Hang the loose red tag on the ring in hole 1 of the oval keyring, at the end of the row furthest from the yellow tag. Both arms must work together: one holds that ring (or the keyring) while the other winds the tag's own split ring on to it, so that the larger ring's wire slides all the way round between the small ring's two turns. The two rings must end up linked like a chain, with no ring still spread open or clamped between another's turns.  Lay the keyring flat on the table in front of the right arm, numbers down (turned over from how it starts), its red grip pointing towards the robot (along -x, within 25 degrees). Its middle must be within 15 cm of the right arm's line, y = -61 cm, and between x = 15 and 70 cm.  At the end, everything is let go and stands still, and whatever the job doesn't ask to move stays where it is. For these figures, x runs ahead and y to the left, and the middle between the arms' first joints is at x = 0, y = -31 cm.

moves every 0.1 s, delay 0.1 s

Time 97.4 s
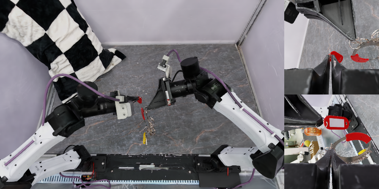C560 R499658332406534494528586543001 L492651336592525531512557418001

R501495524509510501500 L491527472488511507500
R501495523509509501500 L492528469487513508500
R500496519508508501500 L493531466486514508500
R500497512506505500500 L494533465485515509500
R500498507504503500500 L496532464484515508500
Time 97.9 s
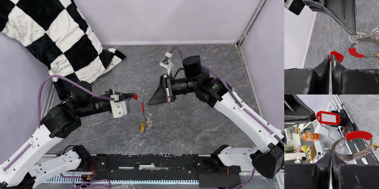C560 R499658337406533501530584546001 L487649339590523536516560422001

R500498503503502500500 L499533464484515508500
R500498501 L502532464484515508500
R500498500 L503532465484515508500
R500498498 L503532466484515508500
R501498497 L502532465484515507500
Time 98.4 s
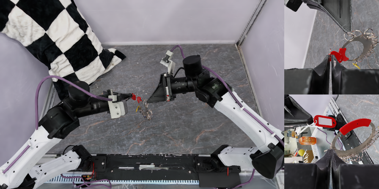C560 R499658339406534505532582547001 L486650338590524536515560421001

R501498497 L502530467485514507500
R500499497 L501527472486511507500
R500500498 L501525477487509506500
L500522482489507505500
L499517487492505504500
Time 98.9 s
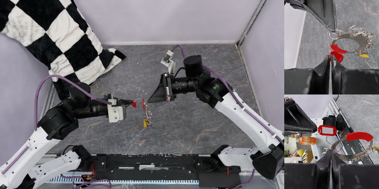C560 R499657338406533505532582548001 L486653333592528526507555416001

L499513492494503503500
L499507496497501502500
L500503500
L500500501
L500499502
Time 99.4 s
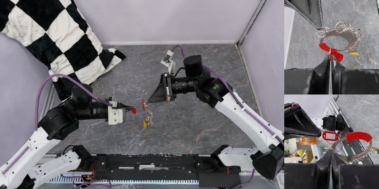C560 R499657338406533505532582548001 L486657329592533520502549413001

L500499502
L500499502
L500499502
L500499502
L500499502
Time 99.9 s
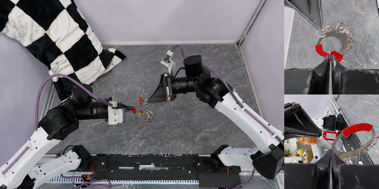C560 R499657338406533505531582548001 L486657329592533520502549413001

L500499502
L500499502
L500499502
L500499502
hold
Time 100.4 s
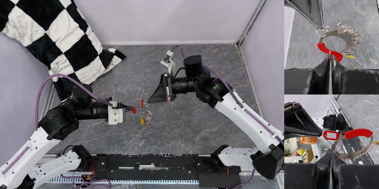C560 R499657338406533505531582548001 L486657329592533520502549413001

hold
hold
hold
hold
hold
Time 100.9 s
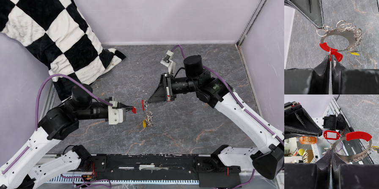C560 R499657338406533505531582548001 L486657330592533521502549413001

hold
hold
hold
hold
hold
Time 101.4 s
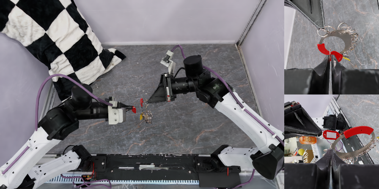C560 R499657338406533505531582548001 L486657330592532521502549413001

hold
hold
hold
hold
hold
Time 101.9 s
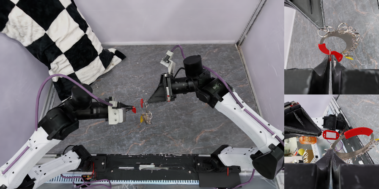C560 R499657338406533504531582548001 L486657330592532521502549413001

hold
hold
hold
hold
hold
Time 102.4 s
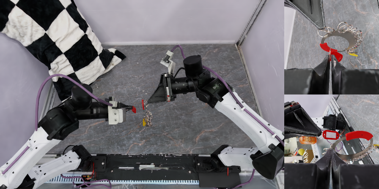C560 R499657338406533504531582548001 L486657330592532521502550413001

hold
hold
hold
hold
hold
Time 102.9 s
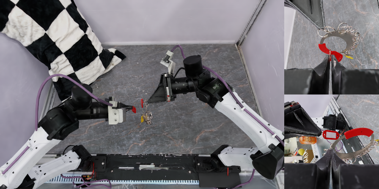C560 R499657338406533504531582548001 L486657330592532521502550413001

hold
hold
hold
hold
hold
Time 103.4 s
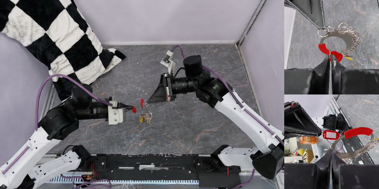C560 R499657338406533504531582548001 L486657330592532521502550413001

hold
hold
hold
hold
hold
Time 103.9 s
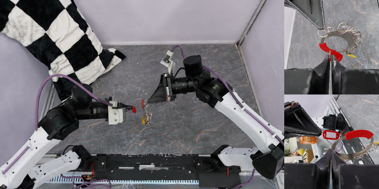C560 R499657338406533504531582548001 L486657330592532521502550413001

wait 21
L501498503499498503500
L501497507498497507500
L501495511497496510500
L499491511497495511500
L496491510498495512500
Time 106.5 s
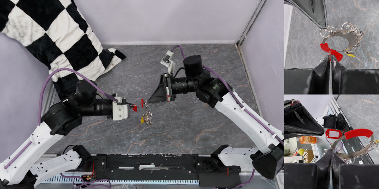C560 R499657338406533504531582548001 L488657333590539522501547412001

L495492508498495512500
L494492507498495512500
L494493507498494513500
L495495506498494513500
L496496506498494513500
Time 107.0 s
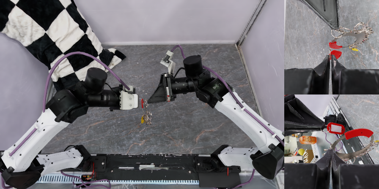C560 R499657338406533504531582548001 L489655338582552524500543410001

L499498505499494513500
L501498504500493513500
L504499502501493513500
L504499502500492513500
L499498502500492509500
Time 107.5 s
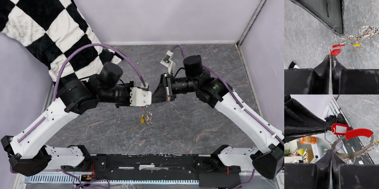C560 R499657338406533504531582548001 L492656340572564526496542409001

L498497502500492507500
L497496500500493505500
L499493499501494503500
L501493498500496502500
L501493498500496501500
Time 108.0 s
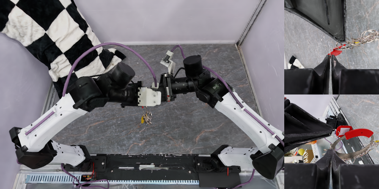C560 R499657338406533504531582548001 L495657340565570530496542409001

L503492497500497500500
L505491496500497499500
L502492497500497499500
L500491498500497499500
L497491499500497498500
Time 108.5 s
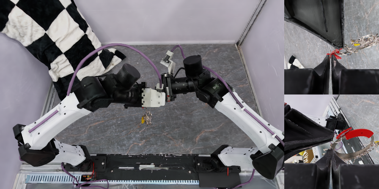C560 R499657338406533504531582548001 L497657340563571530496541409001

L497491499500497498500
L497492498
L497492498
L498492498
L498493498
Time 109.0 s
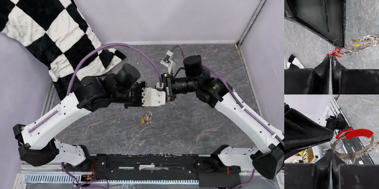C560 R499657338406533504531582548001 L497656340563571531499541409001

L498496499
L498499499
hold
hold
hold
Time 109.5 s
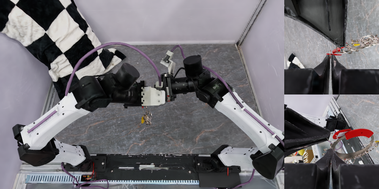C560 R499657338406533504531582548001 L496655340563571532500541409001

hold
L500500498
L500501497
L501503496
L501505496
L501507497
L501509497
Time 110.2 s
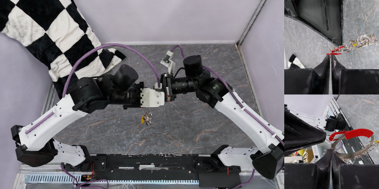C560 R499657338406533505531582548001 L496654338564570532500542409001

L502511497
L502511497
L502510499
L503509500
L503509500
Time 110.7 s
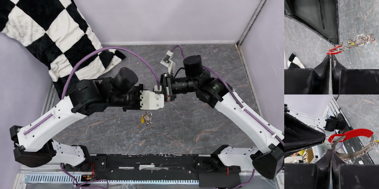C560 R499657338406533504531582548001 L496655337564570533500542409001

L504508501
L504508501
L504507500
L504506500
L504504499
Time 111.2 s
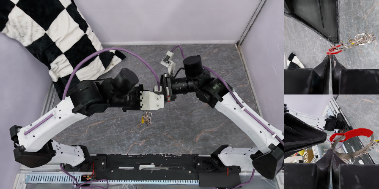C560 R499658338406534504532582547001 L496656337563570533500543409001

R499498500 L504502499
R499498501 L503501498
R499498500 L503500499
L502501499
hold
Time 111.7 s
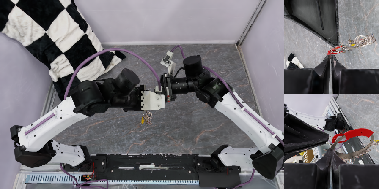C560 R499658338406534505532582547001 L496656337563570533501542409001

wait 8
R500498501
L499501498
L499501497
L499501496
L498501496
L498500495
L498499495
L497499495
L497498494
L496498495
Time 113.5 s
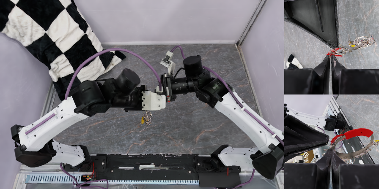C560 R499658338406534504532582547001 L497656337564570533500542409001

L495497494
L494497495
L494497494
L494498495
R500501502 L494498495
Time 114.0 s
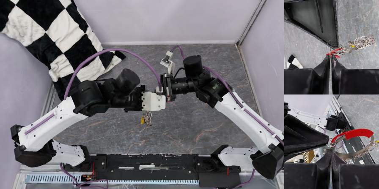C560 R499657337406533503530583548001 L497656336564570532500542409001

R500501502 L495499496
R500501502 L495499496
R501501502 L495499496
R501501502 L496499497
R501501502 L496499497
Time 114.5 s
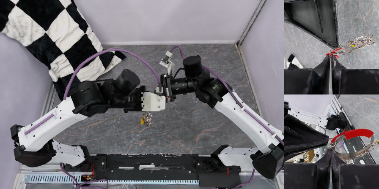C560 R499657337406533503530583548001 L497655336564570532500542409001

R501501502 L496500498
R501501502 L497500498
R501501502 L497500498
R501501502 L497500498
R501501502 L498500498
R501500502 L498500498
R501500502 L498500498
R501501502 L498500498
R501501502 L498500498
R501501502 L498500498
R501501502 L498500498
L499500498
L500499499500502499500
L501498498500503497500
L501497498500504494500
L501498498500505493500
R501502502 L501499498500506492500
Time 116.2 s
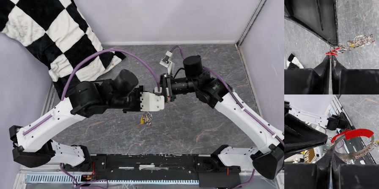C560 R499657337405532502529583548001 L496655335565569533501542409001

R501503502 L502499499500507492500
R501504503 L502499499500507492500
R501504503 L502499499500507492500
R501504503 L502499499501507492500
R502504503 L502499499501507492500
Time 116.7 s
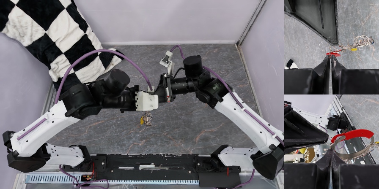C560 R498656337405531502528583549001 L495654335572563530502542409001

R502505503499502498500 L502498499501507492500
R502505503499502498500 L502498499501507492500
R502505503499502498500 L502498499501507492500
R502505503499502497500 L502498498501507492500
R502506502499501497500 L502498498501507493500
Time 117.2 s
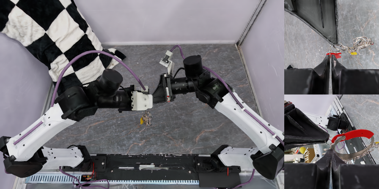C560 R498656337405531502528583549001 L495654335577557527502541409001

R502506503499502497500 L502499499501506493500
R502507503498502497500 L501500499501505495500
R503508503498502497500 L501501499501505496500
R503508503498502497500 L501501500501504497500
R503508503498502497500 L501501500501504498500
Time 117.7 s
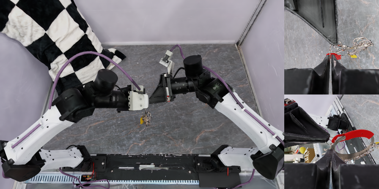C560 R498655337405530502527583549001 L495654335581552525502541409001

R503508503498502497500 L501501500501503498500
R503508503498502497500 L501501500501503498500
R503508503498502497500 L501501500501503498500
R503508503498502497500 L501501500501503499500
R503508503498502497500 L501501500501503499500
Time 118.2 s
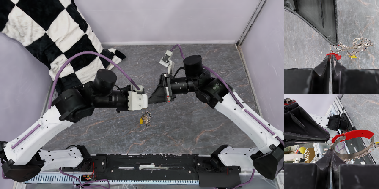C560 R498655337405530502527583549001 L495654335582552525502541409001

R503508503498502497500 L501501500501503499500
R503508503498502497500 L501501500501503499500
R503507503498502497500 L501501500501503499500
R503508503498502497500
R503507503498502497500
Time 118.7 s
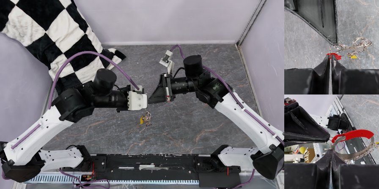C560 R498655337405530502527583549001 L495654335582551524501541409001

R503507503498502497500
R503507503498502497500 L501500500
R502508503498502497500 L501499500
R503508503498502497500 L501498500
R503508503498502497500 L501497500
R503507503498502497500 L501496500
R502507502498501497500 L501495500
R502507502498501497500 L501495500
R502507503498502497500 L501495500
R502507503498502497500 L501495500
R502507503498502497500 L501495500
R502507503498502497500 L501495500
R502507503498502497500 L501495500
R502507503498502497500 L501495500
R502507503498502497500 L501495500
R502507503498502497500 L501495500
R502507503498502497500 L501495500
R502507503498502497500 L501495500
R502507503498502497500 L501495500
R502507503498501497500 L501495500
R502507503498502497500 L501494500501502499506
R502507503498502497500 L501494499
R502507503498502497500 L500493499
R502507503498502497500 L500492499
R502507503498502497500 L500492498
R502507503498502497500 L500491498
R502507503498502497500 L500491498
R502508503498502497500 L500491498
R502508503498502497500 L500492498
R502509503498502497500 L500492498
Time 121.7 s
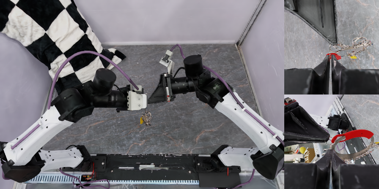C560 R498655336405530502527583549001 L495653335583551523500541409002

R502509503498502497500 L500492498
R502509503498502497500 L500492498
R502509503498502497500 L501492498
R502509503498502497500 L501492499
R502509503498502497500 L501492499
R502509503498502497500 L500492498
R502509503498502497500 L500492498
R502509503498502497500 L500492498
R502509503498502497500 L500492499
R502509503501501497500 L501492499
R502509503504500496500 L501492499
R502509503506499496500 L500492500
R503509503509498495500 L500491500
R503510503510498495500 L500492500
R502511503510498494500 L500492501
R502512503510498494500 L500494501
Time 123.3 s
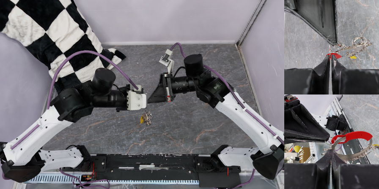C560 R498654337405530502525578557001 L495652335583550523500542409002

R502512503510498493500 L500494502
R502513504510499493500 L500494503
R502513505510499493500 L500494504
R502514505506500493500 L500495504
R502515505504501494500 L499496504
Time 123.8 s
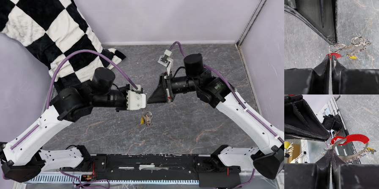C560 R498653336405530501523570567001 L495652334584550522499541409002

R502515505501502494500 L499496504
R502515505500502494500 L499496504
R502515505500502494500 L499496504
R502515505499503494500 L499496504
R501515505499503494500 L499496504
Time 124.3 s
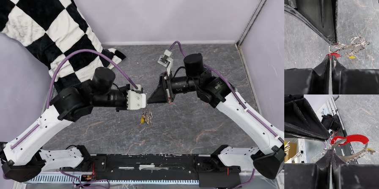C560 R498653336405530501523568570001 L495652334584550522499541409002

R501515505499503494500 L499496504
R502515505499503494500 L499496504
R502515505499503494500 L499496504
R502515505499503494500 L499496504
R502515505499503494500 L499496504
R502515505499503494500 L499496504
R502515505499503494500 L499496504502499500508
R502515505499503494500 L499496504
R502515505498503494500 L500496503
R502515505498503494500 L500496503
R502514505498503494500 L500496502
R501515505498503494500 L500496502
R502515505498503494500 L500496502
R501515505499503494500 L500496502
R501515505499503494500 L500496502
R501514505499503494500 L500496502
R501514505499503495500 L500496503
R501514505499503495500 L500496503
R501514505499503495500 L500496503
R501514505499503495500 L500496503
R501514505499503495500 L500496503
R501514505499503495500 L500496503
R501514505499503495500 L500496503
R501514505499503495500 L500496503
R501514505499503495500 L500496503
R501514505499503495500 L501495503502500499500
R501514505499503495500 L501494502502501497500
R501514505499503495500 L501493502502502495500
R501514505499503495500 L502493501502503493500
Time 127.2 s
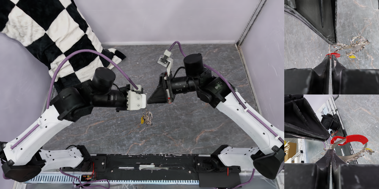C560 R499653336405531501523568570001 L495652334584551521499540409002

R501514505499503495500 L501493501502504491500
R501514505499503495500 L501492501502504490500
R501514505499503495500 L502492500502504490500
R501514505499503495500 L502492500503504490500
R501514505499503495500 L502492501503504490500
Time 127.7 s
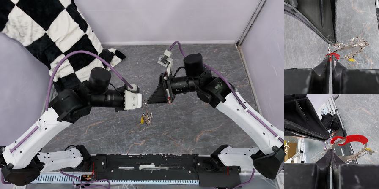C560 R499653336405531501523568570001 L495652334588545518499540408002

R501514505499503495500 L502491501503504490500
R501514505499503495500 L502491500502505490500
R501514505499503495500 L502491500502504490500
R501514505499503495500 L502490500502505490500
R501514505499503495500 L502490500503504490500
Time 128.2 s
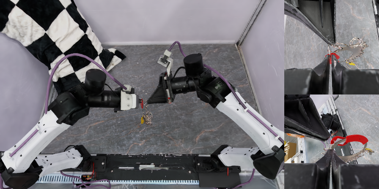C560 R499653336405531501523568570001 L494652334591538515499540408002

R501514505499503495500 L502490500502505489500
R501514505499503495500 L502490500502504489500
R501514505499503495500 L502490500502504489500
R501514505499503495500 L502490499502504490500
R501514505499503495500 L502490501502504490500
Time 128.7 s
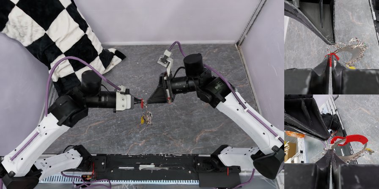C560 R498653336405531501523568570001 L494652334594530512499541409002

R501514505499503495500 L502490501502504491500
R502514505499503495500 L502491501501503492500
R502514505499503495500 L502492501501503493500
R501514505499502495500 L502492502502501494500
R501514505499502495500 L502492502502501495500
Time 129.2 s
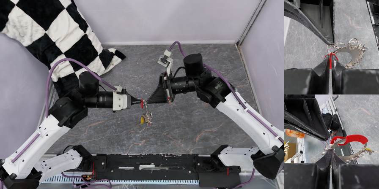C560 R498654336405531502523568570001 L494652333596526510499540408002

R501514505499502495500 L502492502502501495500
R501513502498501496500 L502492504503500496500
R497507487495494499500 L504496515504497497506
R496501481495491501500 L506500520504495499500
R495499481495491502500 L505499519505495499500
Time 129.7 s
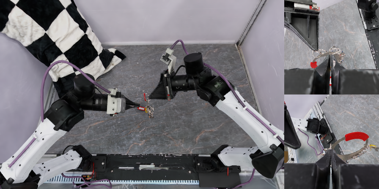C560 R500657343408537513536563569001 L493649328597522504495539408000

R495498482496491502500 L504496517505495498500
R495497484497492503500 L501493513506495498500
R497497489498494503500 L499492508505496498500
R499497494498497502500 L499493504504498498500
R500498497 L499495501
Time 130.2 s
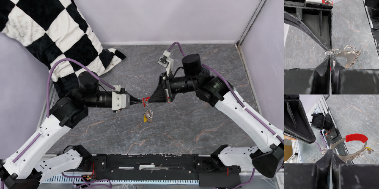C560 R499658339407537506530566569001 L495651333597522508498540408000

L499497499
hold
hold
hold
hold
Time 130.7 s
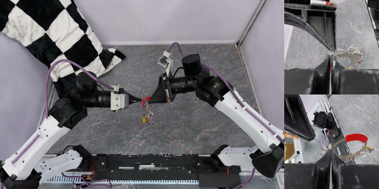C560 R499657338407536504529567568001 L494649334597521509500542409000

hold
hold
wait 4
L488500500499500501514
L476499500499500501509
R513503506506502500500 L472502504494498503507
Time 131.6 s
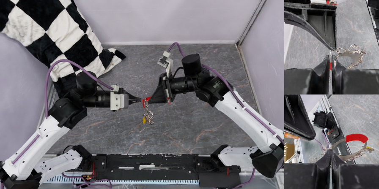C560 R499657338407536504529567568001 L493650335597521510501542409007

R525506511511504500500 L476503503489498505500
R536509514516505499500 L486508504484499506500
R541506516520505499500 L491510507481498507500
R540506514521503499500 L494517511479496509500
R539508512520502498500 L494519512478495509500
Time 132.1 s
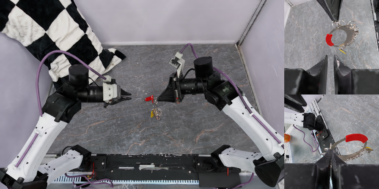C560 R510660343408536516536558573001 L485653340594529515506529405009

R539511511519501497500 L494517512479494509500
R538511511519501496500 L492516513480492509500
R538511510519501495500 L493516515480491509500
R537512509518500495500 L494518517480490510500
R537513508517500494500 L495521518479489511500
